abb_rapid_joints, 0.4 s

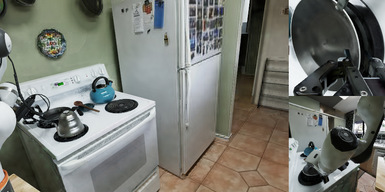R joints 51 40 7 -102 -70 136 33, 444 523 39, 62 -13 -78, -76 14 -63, 25. Camera -78 -605 555, 78 51 -37, 52 -85 -8
MoveAbsJ [51.4,39.9,7.3,-102.4,-70.2,135.9,32.8], vmax, fine, tool0;
g_MoveTo 24.9;

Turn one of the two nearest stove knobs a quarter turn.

MoveAbsJ [47.3,30.8,11.3,-108.6,-65.8,141.8,29.5], vmax, fine, tool0;
